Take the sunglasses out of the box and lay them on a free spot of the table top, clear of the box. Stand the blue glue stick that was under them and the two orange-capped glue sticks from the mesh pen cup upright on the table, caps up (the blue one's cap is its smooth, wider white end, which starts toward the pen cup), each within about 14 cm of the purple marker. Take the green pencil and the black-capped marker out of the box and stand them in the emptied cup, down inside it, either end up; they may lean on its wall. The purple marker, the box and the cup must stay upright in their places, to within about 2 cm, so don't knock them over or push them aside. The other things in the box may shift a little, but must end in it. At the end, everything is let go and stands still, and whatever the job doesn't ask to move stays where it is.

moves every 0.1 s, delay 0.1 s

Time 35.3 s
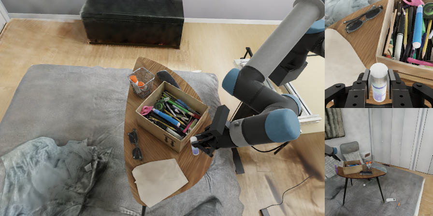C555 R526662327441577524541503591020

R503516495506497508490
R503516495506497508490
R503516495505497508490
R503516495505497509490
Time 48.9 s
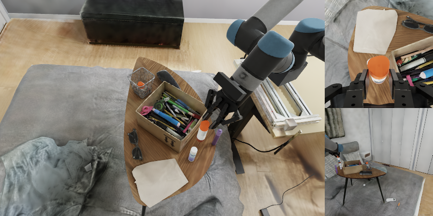C555 R535645335453583470446500584026

R500521499
R500521499
R501521499
R501522500
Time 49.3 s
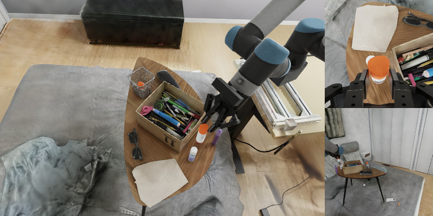C555 R535650335453583470446500584026

R501522500
R501522500
R501522500
R501522500
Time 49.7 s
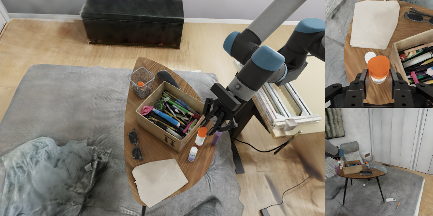C555 R535656335453583470446500584026

R501522500
R501522500
R501522500
R501521500
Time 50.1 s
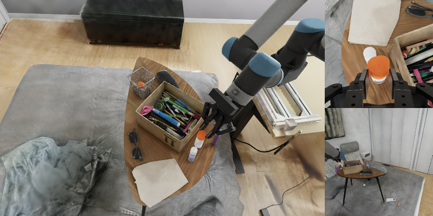C555 R535662335453583470446500584026

R501521500
R501521500
R501519500
R501517500
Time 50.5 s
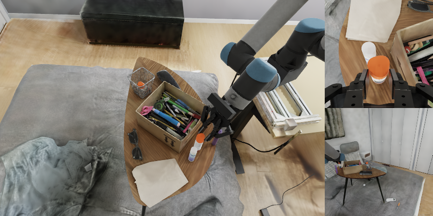C555 R535667335453583470446500584026

R501514500
R501513500
R501510500
R501508500
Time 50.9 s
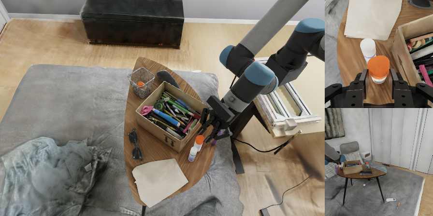C555 R535670335453583470446500584026

R501506500501500499514
R501506500501500499514
R501504500501500499514
R500501500500500500508
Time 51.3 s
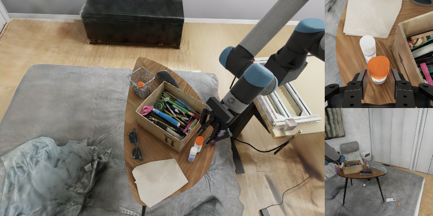C555 R535672335454584471446500584035

hold
hold
R501495500
R503490501
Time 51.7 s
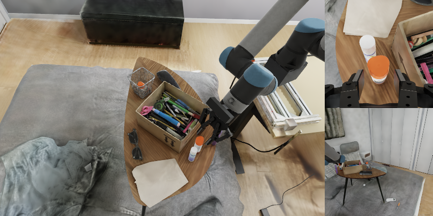C555 R535672335454584471446500584039

R503485502
R503483502
R503483503500499500500
R502482504500497499500
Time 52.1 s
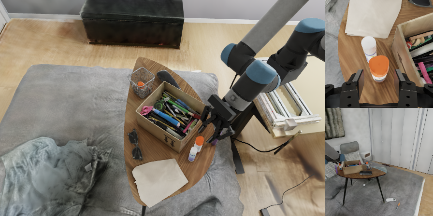C555 R536668335454584471446500584039

R499484505501492498500
R497485506502488497500
R494485507502485496500
R493483507502484496500
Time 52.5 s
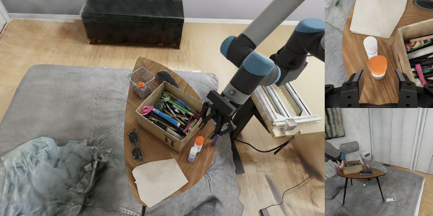C555 R536665337461586468438500578039

R492483508502483496500
R492483508502483496500
R493484507502485496521
R494485505501487497521
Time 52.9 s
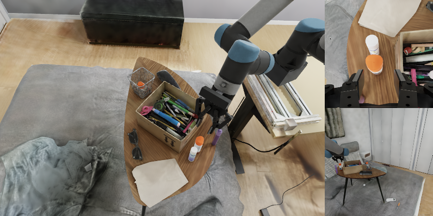C555 R534661340473590464423502564039

R496488503501492499521
R497491502500497500509
R498493501
R498494501
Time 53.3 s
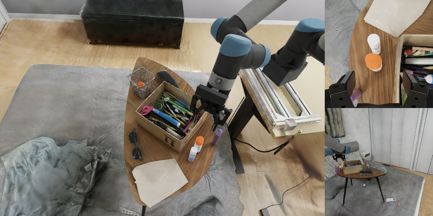C555 R533659341479591463417504556060

R498494501
R498494500
R499496500
R499498500
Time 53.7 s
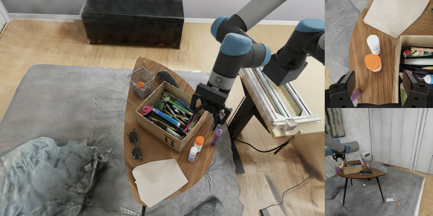C555 R533658341479590463418504556060

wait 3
R496500502
R485500507501497500500
R468502516503494499500
R451504526506491498500
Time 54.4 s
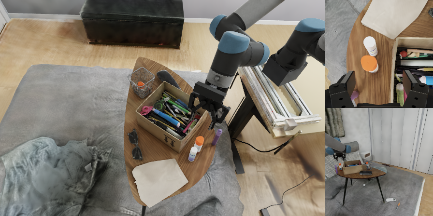C555 R530657342479591463416503555060

R439506537507490497500
R432506547507488496500
R428508557506486495500
R429508566505484494500
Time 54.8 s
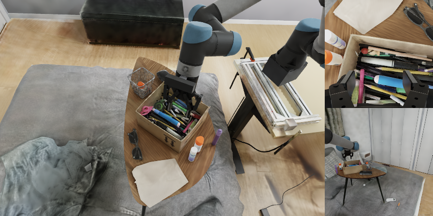C555 R508657356487594468410502543060

R433508572504484494500
R441507576502484493500
R449507576500485493500
R459506574499486494500
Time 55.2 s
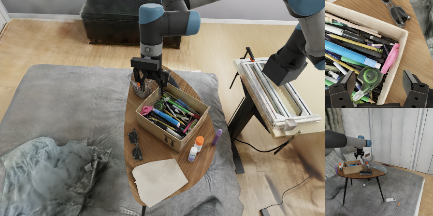C555 R485658382500596471403507525060

R468507568498488495500
R477506559498489496500
R484506545497492496500
R491505528498495498500
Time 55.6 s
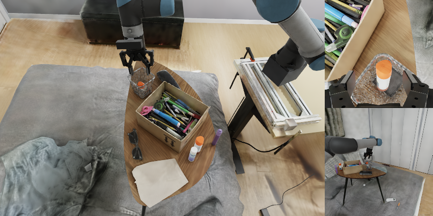C555 R474658405510595469401513510060

R496506512
R500506503
R501506500
R501506500
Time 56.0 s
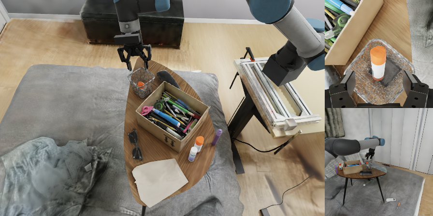C555 R472659410511594468401514507060

R500504500
R500504500
R500503500
R500503500
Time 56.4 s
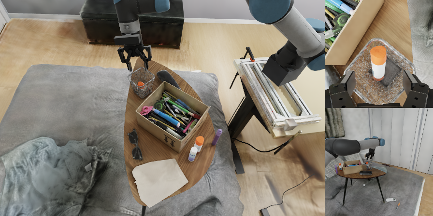C555 R472659410511594468401514507060

R500502500
hold
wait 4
R501505498500500500471
R502510496500500500471
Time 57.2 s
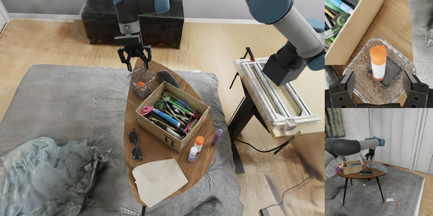C555 R472660410512594468401515507060

R502514494500500500471
R502513494500499500486
R503513494
R503514494
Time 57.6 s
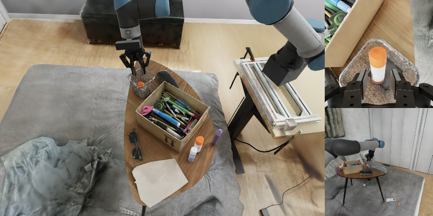C555 R473664409512594468401515506031

R503514493
R503513493
R503514493
R503514493
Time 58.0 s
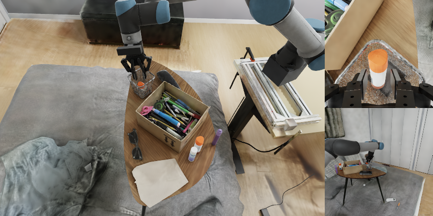C555 R473670407512594468401515506031

R502510494
R503509495
R502507496
R502508496
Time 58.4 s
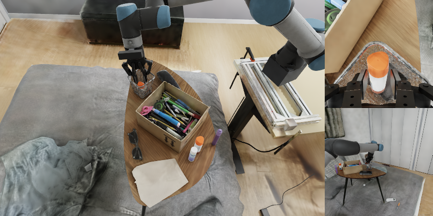C555 R474673406512594468401514506031

R501504497
R502502497
R501501498
R501501498
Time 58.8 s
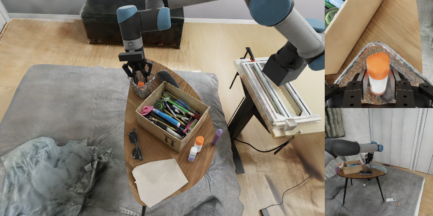C555 R474675405512594468401515506031

R501500498500500500469
R501499498500500500469
R500499499500500500470
R500499499500500500474
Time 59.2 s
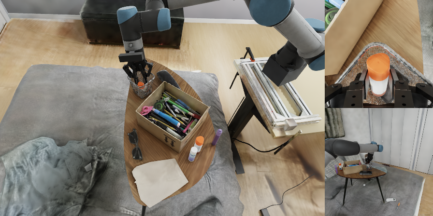C555 R474675405512594468401515506026

R500493500500500500474
R500488501500500500474
R500483502
R499482502
